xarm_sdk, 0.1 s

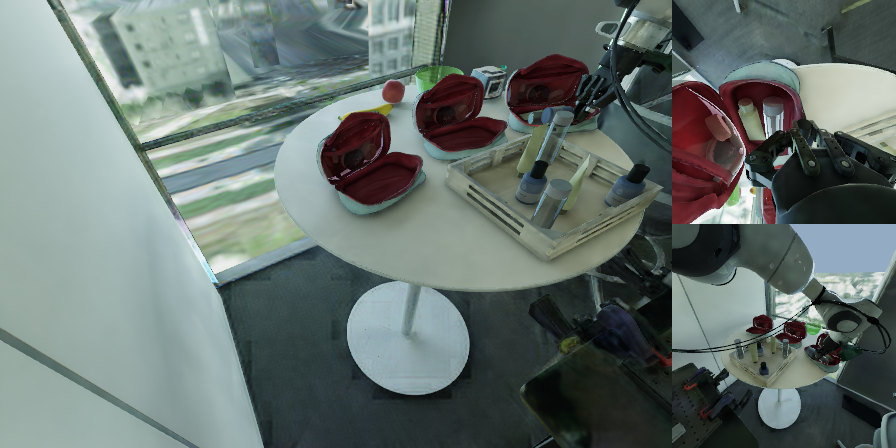R 621 -352 56, 6 35 -93, -89 45 11, 26. Camera 146 562 500, 67 -26 -70, -43 -90 -8
arm.set_servo_cartesian([620.9, -352.4, 56.2, 173.4, 20.0, -118.9])
arm.set_gripper_position(248)

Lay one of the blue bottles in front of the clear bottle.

arm.set_servo_cartesian([638.3, -360.4, 39.5, 174.4, 19.9, -118.8])
arm.set_gripper_position(0)
